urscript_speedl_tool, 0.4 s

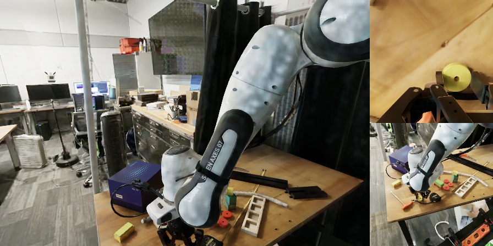R -28 536 457, 0 100 0, 98 0 -20, 35. Camera 551, -1 26 97, 100 3 0

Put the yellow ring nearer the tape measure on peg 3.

speedl(in_tool([0.107, -0.030, -0.120, 0.00, 0.00, 0.51]), a=5)
rq_move(190)
